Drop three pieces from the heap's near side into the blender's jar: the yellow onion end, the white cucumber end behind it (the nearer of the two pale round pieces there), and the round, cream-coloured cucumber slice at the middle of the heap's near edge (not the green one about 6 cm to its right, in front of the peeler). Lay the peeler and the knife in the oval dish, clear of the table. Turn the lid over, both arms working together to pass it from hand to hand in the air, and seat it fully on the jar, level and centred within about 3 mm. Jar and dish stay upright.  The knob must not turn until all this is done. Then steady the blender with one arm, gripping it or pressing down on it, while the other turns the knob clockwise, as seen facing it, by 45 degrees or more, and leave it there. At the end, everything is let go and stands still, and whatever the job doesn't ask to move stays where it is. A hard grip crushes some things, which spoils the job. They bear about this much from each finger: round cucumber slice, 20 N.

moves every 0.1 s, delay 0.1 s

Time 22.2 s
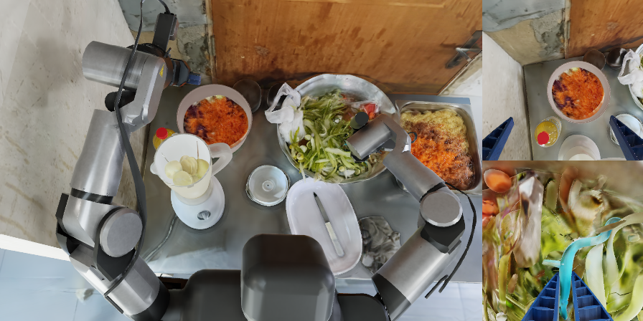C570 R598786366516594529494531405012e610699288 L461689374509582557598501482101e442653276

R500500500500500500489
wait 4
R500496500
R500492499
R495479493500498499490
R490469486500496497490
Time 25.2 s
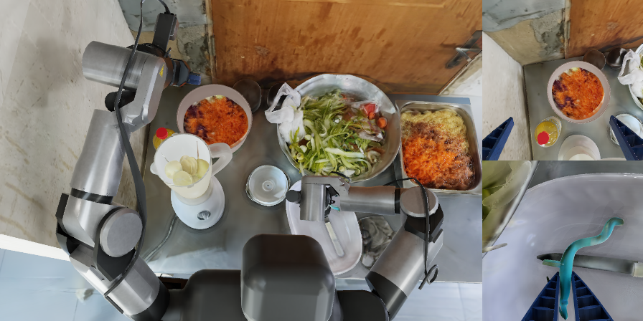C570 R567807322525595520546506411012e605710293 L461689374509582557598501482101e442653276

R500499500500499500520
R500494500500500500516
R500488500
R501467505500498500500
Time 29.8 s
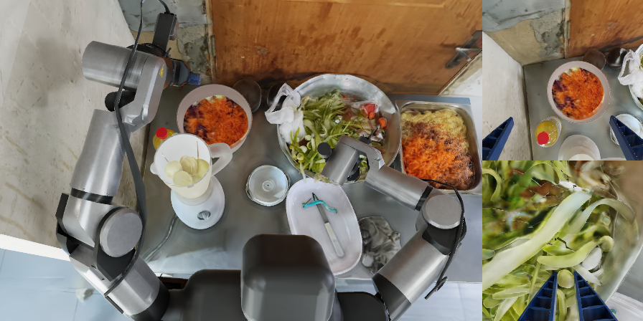C570 R586789346527593524571498429017e611701287 L461689374509582557598501482101e442653276

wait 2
R498494499
R496489498
R485470495501495502500
R476454494502492503500
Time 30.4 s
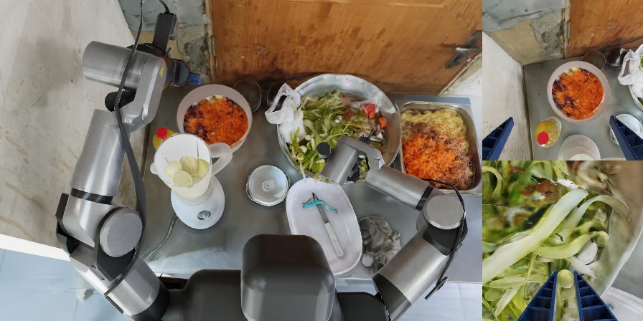C570 R584785344525594523572498431017e612698287 L461689374509582557598501482101e442653276

R465441495503486504500
R458437494503482504500
R453435495504480505500e498484497
R451436495504478506500e496487499
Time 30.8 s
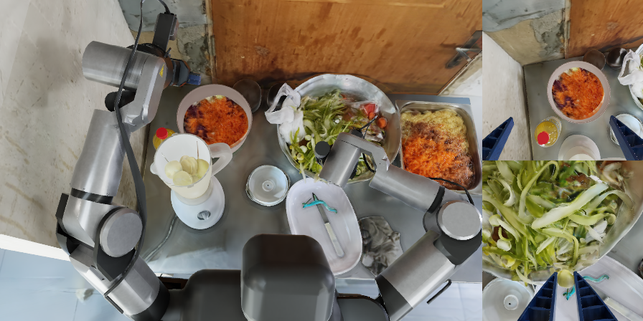C570 R568761340514594530586503449017e611690285 L461689374509582557598501482101e442653276

R449439495504477507500
R449439495504477507500
R447440495504477507500
R445442495505476507500
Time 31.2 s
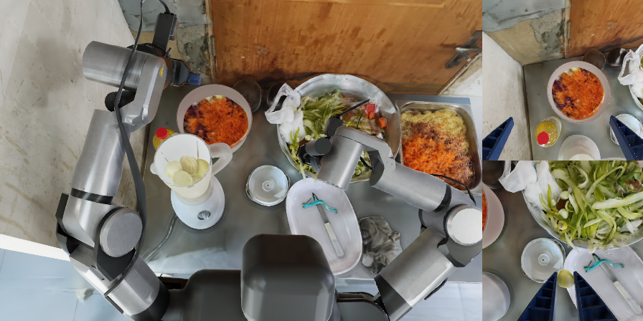C570 R548738337494594533597513481017e607684286 L461689374509582557598501482101e442653276

R441447494506476507500
R439451493506477507500
R435457491507477507500
R431462490508477508500
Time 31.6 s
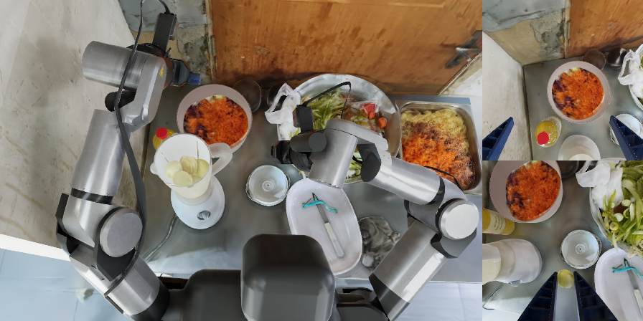C570 R523720333474590535596522516017e597679290 L461689374509582557598501482101e442653276

R429470489509478508500e465503518
R428474488509479508500e462507520
R426483486508480508500
R426488487509481509500
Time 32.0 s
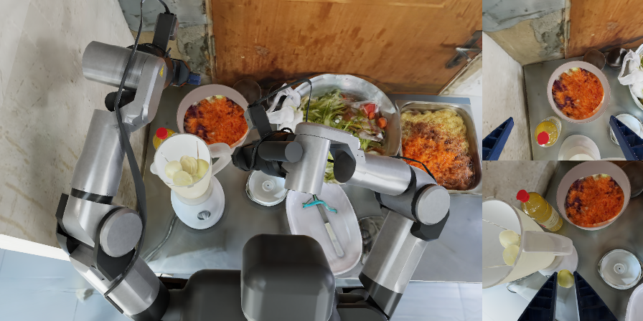C570 R494710329454582535584527547017e583679296 L461689374509582557598501482101e442653276

R435493488509484507500
R445496490508488506500e468513510
R464498494506492504500e477513508
R479500495502495503500
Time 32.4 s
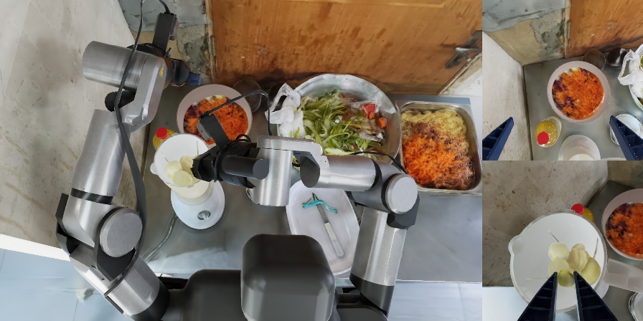C570 R472708324441574534571527565017e572682300 L461689374509582557598501482101e442653276

R492499500
R497499501
R500498502
R500498502
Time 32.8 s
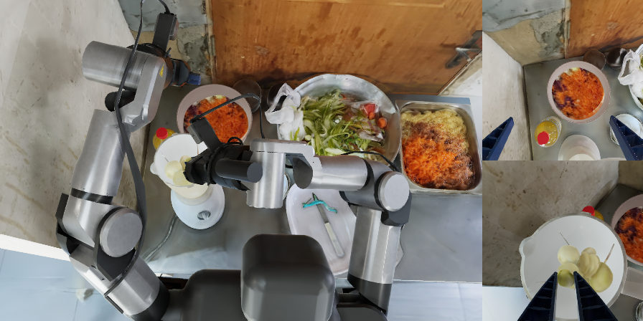C570 R470709324440573533570527566017e570684301 L461689374509582557598501482101e442653276

R500498502
R500498502
R500498501
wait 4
R500500500500500500519
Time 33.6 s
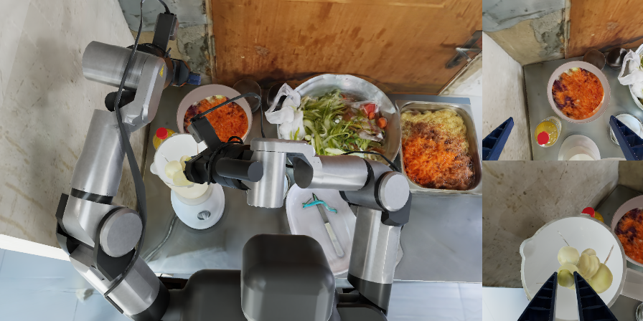C570 R470708324440573533570528566017e570684301 L461689374509582557598501482101e442653276

R501500500500500500519
R506499501499502500513
R511498502498503499500
R531498504496508498500
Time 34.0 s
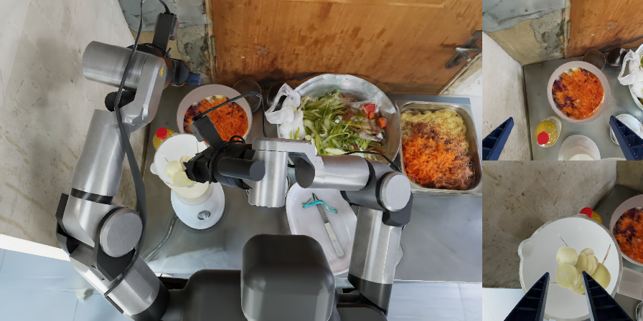C570 R472708325441573534571528564036e573683300 L461689374509582557598501482101e442653276

R548497508493513497500
R562501513491517496500e531503495
R568507515490520496500e533505494
R568517516490522495500
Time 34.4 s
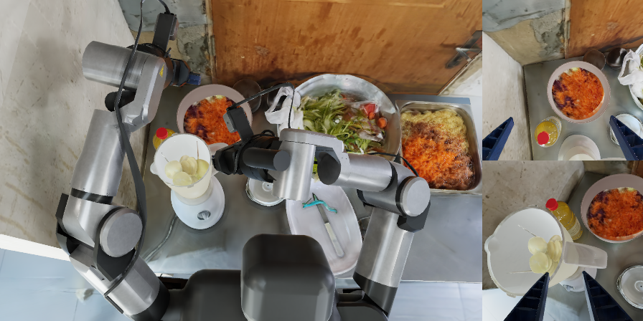C570 R496708329453580537585531542036e583683298 L461689374509582557598501482101e442653276

R567524517491523494500
R562536518491524494500
R558543519490524494500
R553551519491524493500
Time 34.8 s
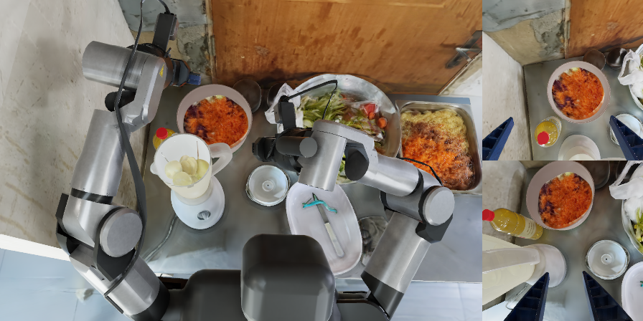C570 R521721337472588538596527506036e594687295 L461689374509582557598501482101e442653276

R548555519492524492500e515511496
R542561517492522492500e509513499
R538563518492522493500
R533567517493522493500
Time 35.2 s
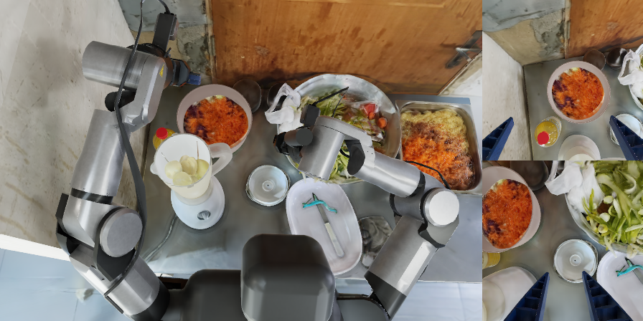C570 R539743346494593535594517471036e598693295 L461689374509582557598501482101e442653276

R529568516493521493500
R523565514494518493500
R520562513495517494500
R512545508496512496500
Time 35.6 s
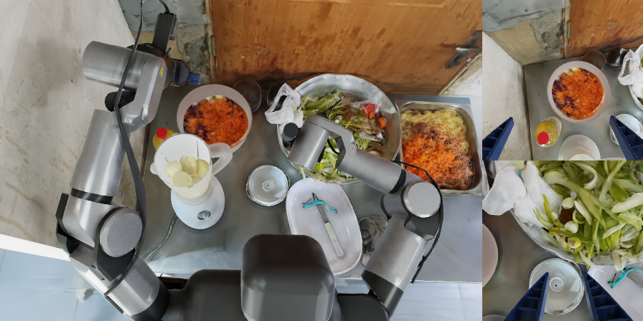C570 R548769353511595528584506446036e595702298 L461689374509582557598501482101e442653276

R508528504497507497500
R502512502499503499500
R501505499
hold
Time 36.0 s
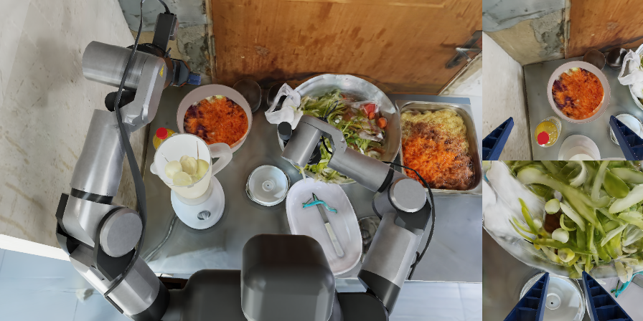C570 R550776354514596525580503440036e592707300 L461689374509582557598501482101e442653276

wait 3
R501510502
R503519505
R504527506
R505530507
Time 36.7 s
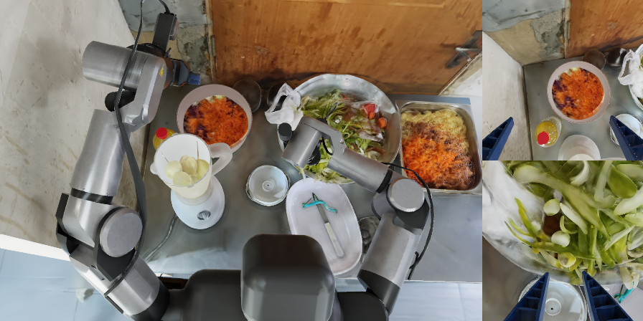C570 R551782356514596525580504440036e592709300 L461689374509582557598501482101e442653276

R504525505
R503519503
R501511502
R501506501
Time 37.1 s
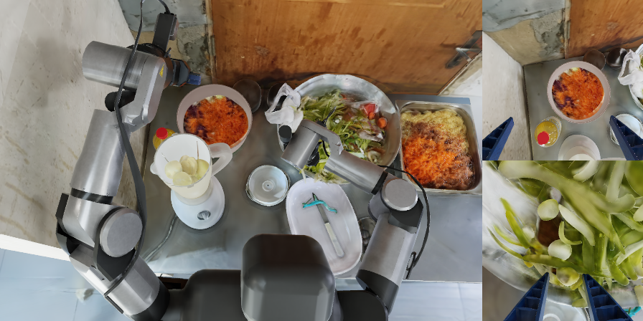C570 R552790357515596525580503440036e591713300 L461689374509582557598501482101e442653276

R501502501
hold
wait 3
R500500500500500500494
R500500500500500500494
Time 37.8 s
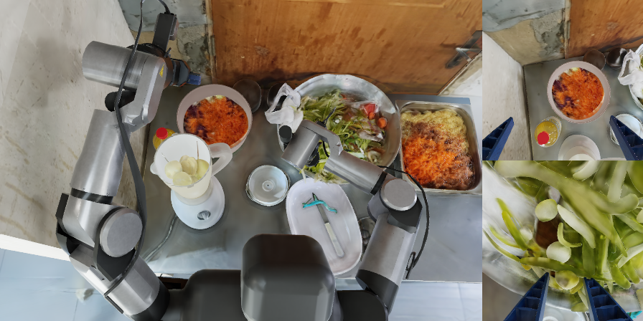C570 R553790358515596525580503440034e591713300 L461689374509582557598501482101e442653276

R500500500500500500488
R500500500500500500488
R500500500500500500488
R500500500500500500488
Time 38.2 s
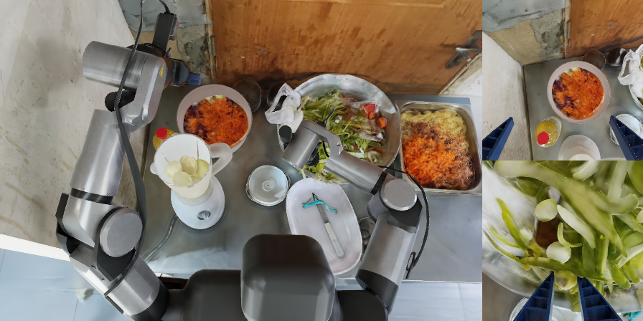C570 R553790358515596525580503440023e591713300 L461689374509582557598501482101e442653276

R500500500500500500494
R500500500500500500494
R500500500500500500494
R500500500500500500504
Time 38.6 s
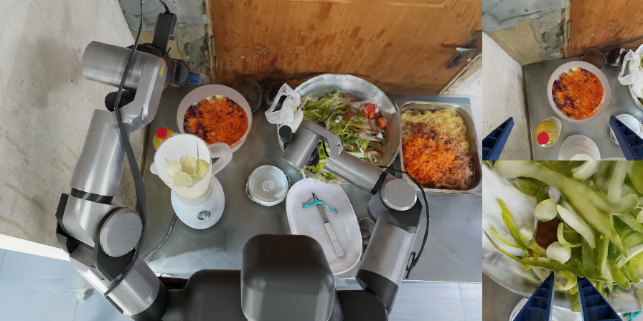C570 R553790358515596525580503440023e591713300 L461689374509582557598501482101e442653276

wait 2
R499495499
R498490498
R489470493501496501500
R481454490503493502500
R471440488506488503500
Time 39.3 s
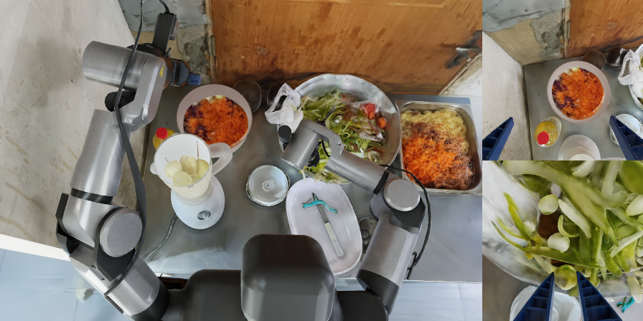C570 R549781355513596526583504444023e592708300 L461689374509582557598501482101e442653276

R465435486507485504500
R461433486508482505500
R460435486509481504500
R459436485509481504500
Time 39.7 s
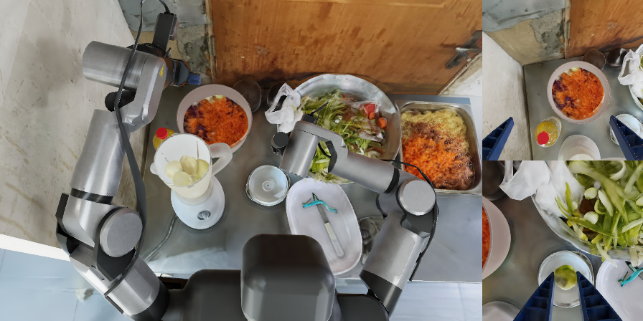C570 R535756348500593536593513466023e593698299 L461689374509582557598501482101e442653276

R457436484509480505500
R456436484509479506500
R455437484509479506500
R453440483509479506500
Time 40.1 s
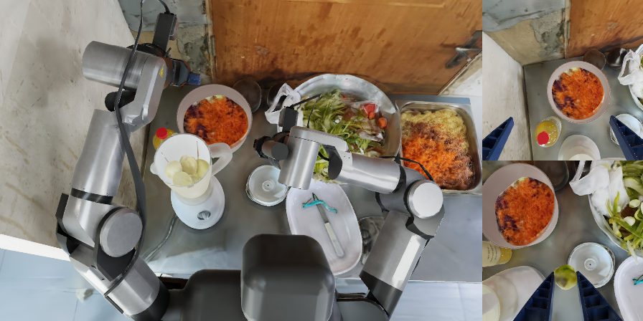C570 R517732342482588544597522496023e589688298 L461689374509582557598501482101e442653276

R451442482509479505500
R447446480509479505500
R443450478508479506500
R440463476507479505500
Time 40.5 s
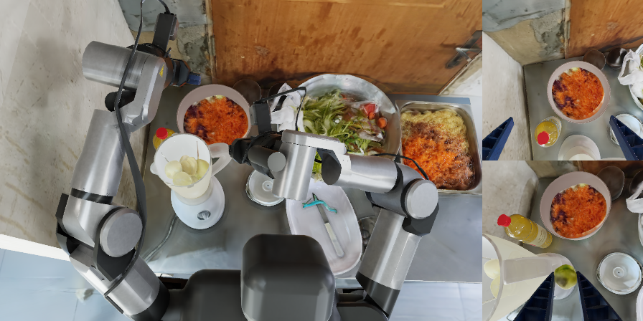C570 R496711334462581545592527529023e580681298 L461689374509582557598501482101e442653276

R437473475506481504500
R444490477504486502500
R453502480502490501500e463508505
R471508487501494500500e473512505
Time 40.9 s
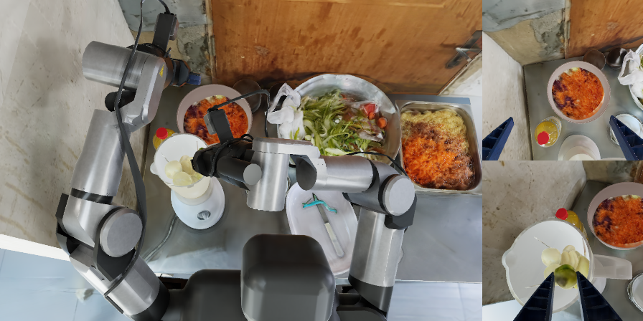C570 R474706326450576541583528549023e568679299 L461689374509582557598501482101e442653276

R483508491499497500500
R494503497
R498501499
hold
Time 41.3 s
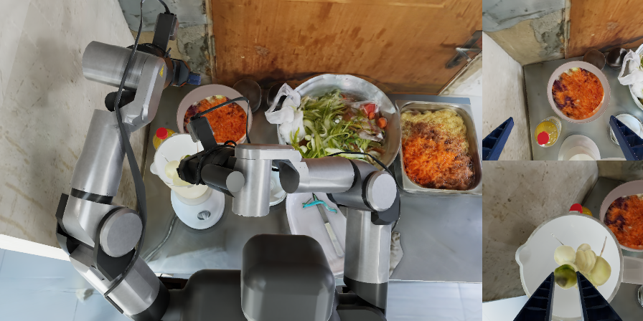C570 R470708324449577539581528551023e562682300 L461689374509582557598501482101e442653276

hold
hold
R500499499501500500514
R500499500501500500514
R506499501500501500510
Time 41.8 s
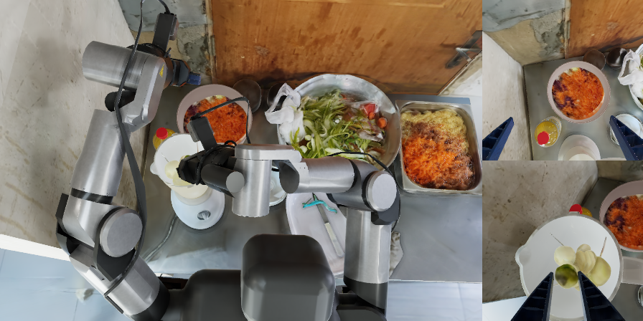C570 R470708324449576540581528551035e563682300 L461689374509582557598501482101e442653276

R511499503499502500500
R529499510498506501500
R544499515498509501500
R558503521497513501500
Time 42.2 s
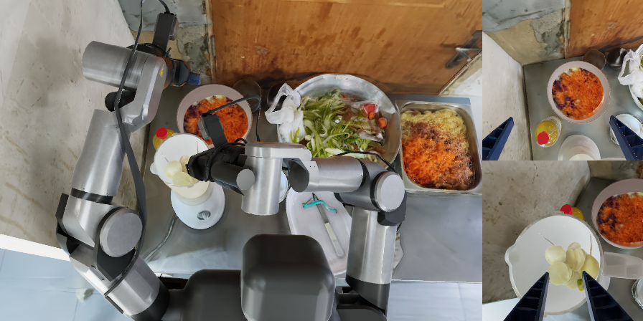C570 R480707328452577542585529544036e571682300 L461689374509582557598501482101e442653276

R564506523496515501500
R567513525496517500500
R565518525496518499500
R562527524495518498500
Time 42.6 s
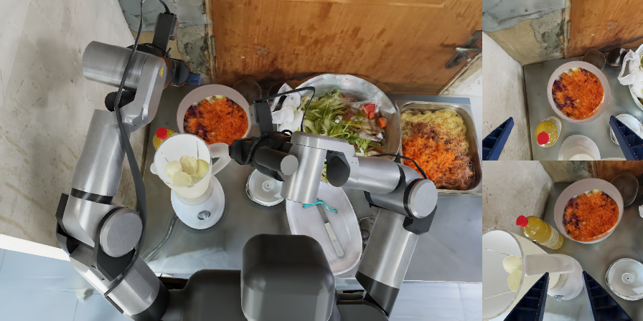C570 R506711337462579548593531521036e587686298 L461689374509582557598501482101e442653276

R560533524494519497500
R555544522494520496500
R549550521494520495500
R542559518493519494500
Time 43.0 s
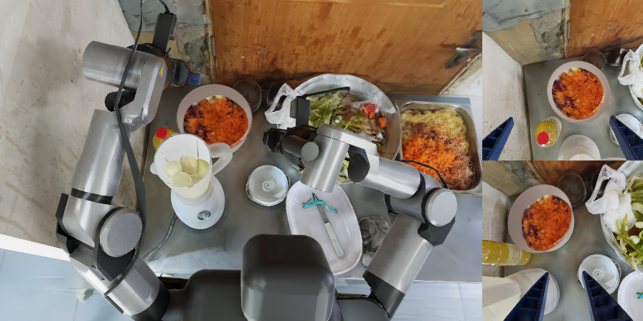C570 R528727347480584550596527492036e597692295 L461689374509582557598501482101e442653276

R537563516492520493500e504515501
R532566514492519492500e497516505
R530566515493518492500
R528568514493518493500
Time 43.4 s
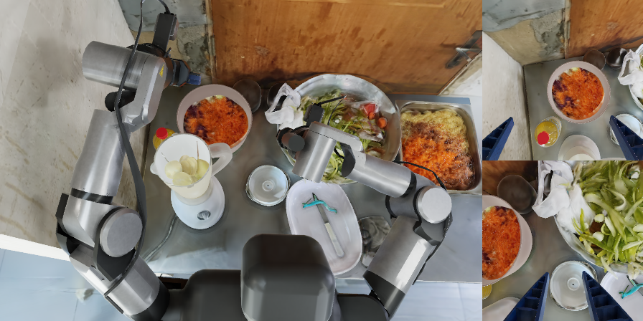C570 R542752354502590544592516464036e597700297 L461689374509582557598501482101e442653276

R528569514493518493500
R525565514493515494500
R522561514494513495500
R515548512497508498500
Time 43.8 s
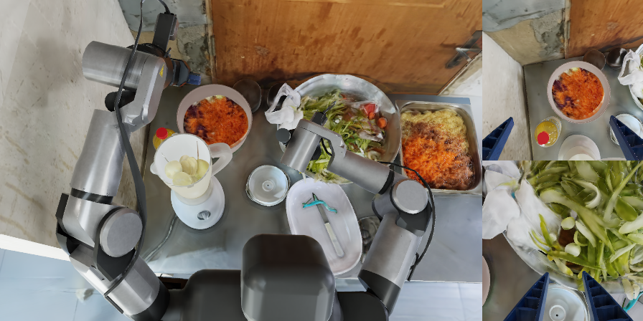C570 R552777361519592535582505443036e593709300 L461689374509582557598501482101e442653276

R509537508
R506525506
R505519504
R503511503
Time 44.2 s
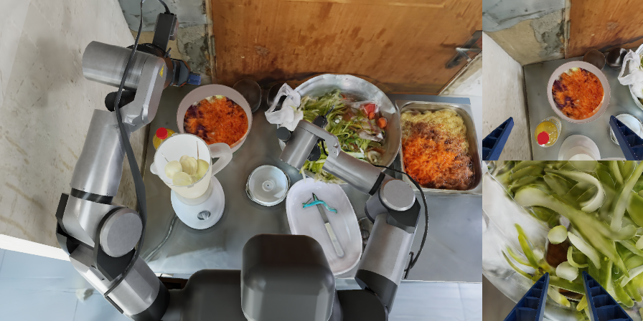C570 R555788364519592533581504441036e590715300 L461689374509582557598501482101e442653276

R502507501
R500503500
R500502499
hold
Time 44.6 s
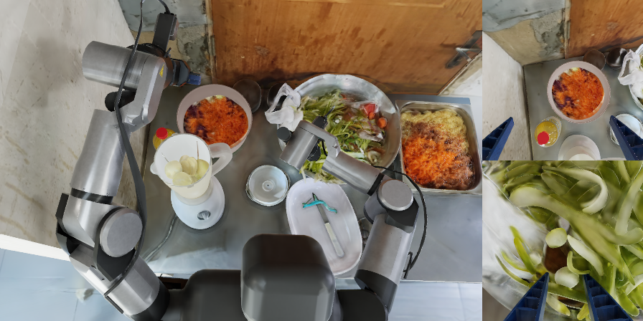C570 R555790364519592533581504441036e590716300 L461689374509582557598501482101e442653276

hold
R500501500500499499494
R500501500500499499494
R500501500500500500488
R500500500500500500488
R500500500500500500488
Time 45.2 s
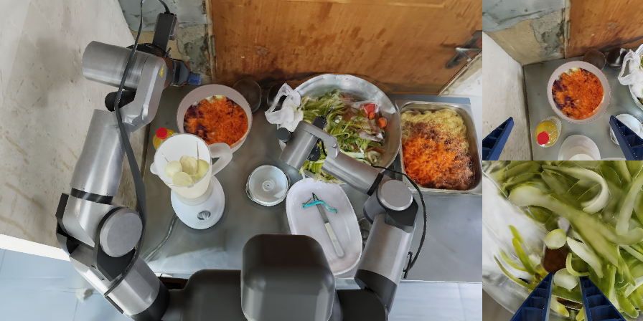C570 R555790364520592533581504442024e590716300 L461689374509582557598501482101e442653276

R500500500500500500488
R500500500500500500494
R500500500500500500494
R500500500500500500494
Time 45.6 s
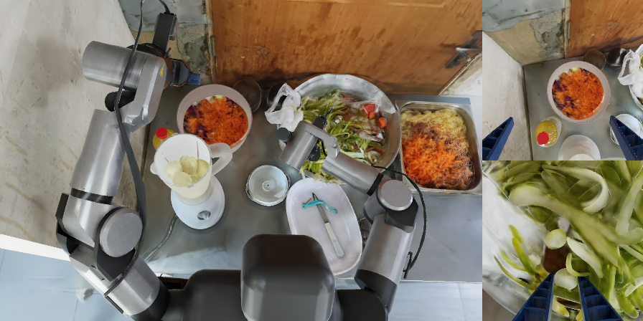C570 R555790364520592533581504442024e590716300 L461689374509582557598501482101e442653276

R500500500500500500504
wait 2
R499494498
R497489496
R488469491502496502500
R480453486503493503500
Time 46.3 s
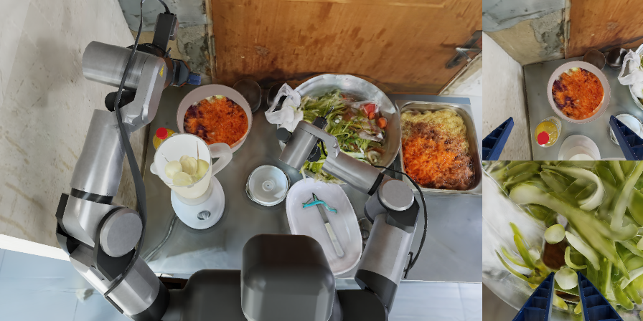C570 R554785362519592533582504443024e591713300 L461689374509582557598501482101e442653276

R471439484505489504500
R465435483506486506500
R461433482507483507500
R461433482508482506500
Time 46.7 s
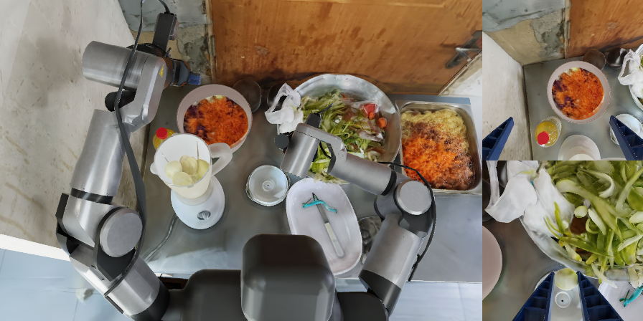C570 R541761354505591541590514459024e594704299 L461689374509582557598501482101e442653276

R459434482509481507500
R459434482509481507500
R458435481508480508500
R456435481508480508500
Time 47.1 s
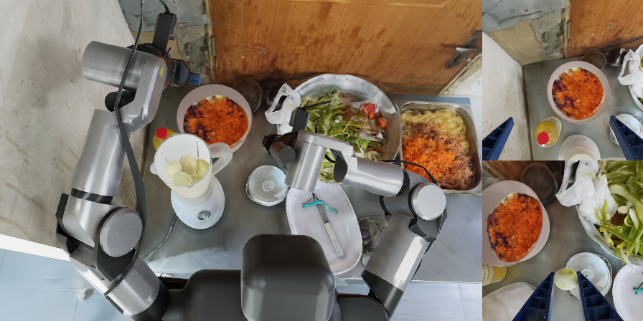C570 R524736346483586549596526488024e594694297 L461689374509582557598501482101e442653276

R453438480508480507500
R450442479508479507500
R445448477507479506500
R442453475506479504500
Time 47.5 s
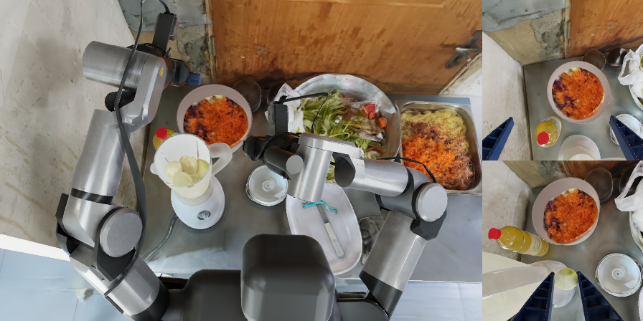C570 R504714337461578549592534519024e587686298 L461689374509582557598501482101e442653276

R436467473506480501500
R433478473505481499500
R441495476503484496500
R450505480502489496500
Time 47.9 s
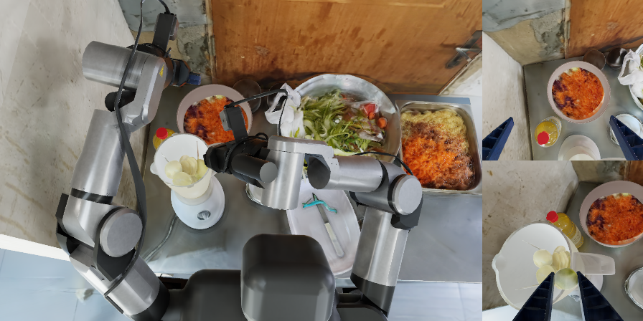C570 R479705327450576541584531544024e572681299 L461689374509582557598501482101e442653276

R468508488501494496500
R481506493501497497500e478505501
R493503498e489506502
R496501497
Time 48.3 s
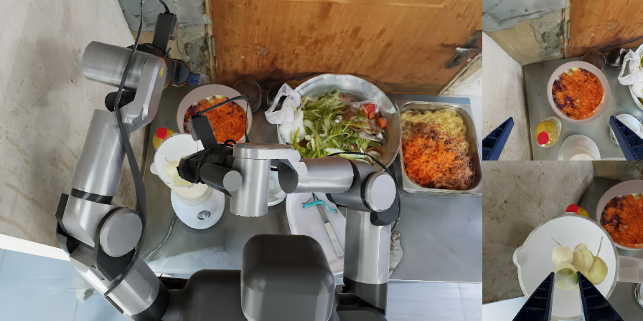C570 R470708324451578540583527550024e561681299 L461689374509582557598501482101e442653276

hold
hold
R501499500500500500514
R501499500500500500510
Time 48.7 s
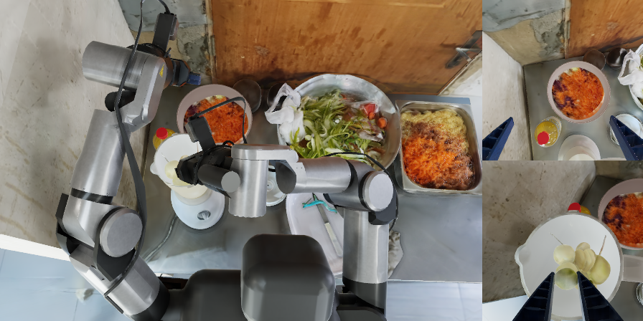C570 R470708324451578539583527549027e561681300 L461689374509582557598501482101e442653276

R506497500497500502505
R511494500495501503500
R530489500486508508500
R546485499478513512500
